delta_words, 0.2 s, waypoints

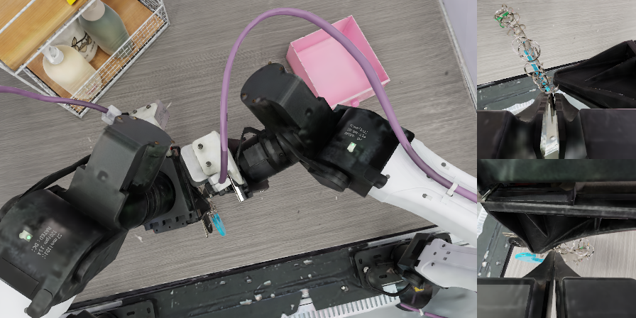R -46 526 48, -81 43 -40, -43 2 90, 2. L -62 520 30, 36 89 28, 88 -42 21, 7. Camera 764, 0 98 18, 100 0 0

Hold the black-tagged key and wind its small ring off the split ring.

R left 4 up 3 away 17 tipaway 4 cw 3 tipleft 1 close 2 L right 5 up 1 near 14 tipnear 1 cw 2 close 7
